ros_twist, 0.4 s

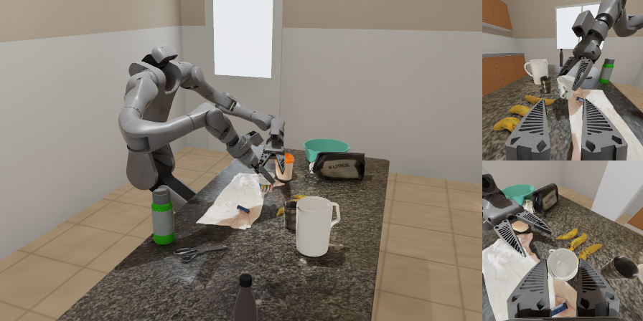R 494 -63 145, 42 48 -77, 75 -66 0, 79. L 483 43 137, 18 -93 -33, -98 -20 3, 93. Camera 970 -1665 829, -32 88 -34, 94 34 0

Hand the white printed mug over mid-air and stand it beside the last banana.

right_twist: {linear: {x: 0.000, y: 0.000, z: 0.000}, angular: {x: 0.00, y: 0.00, z: 0.00}}
right_gripper: {position: 0.075}
left_twist: {linear: {x: -0.003, y: -0.048, z: -0.010}, angular: {x: -0.04, y: -0.04, z: -0.05}}
left_gripper: {position: 0.095}
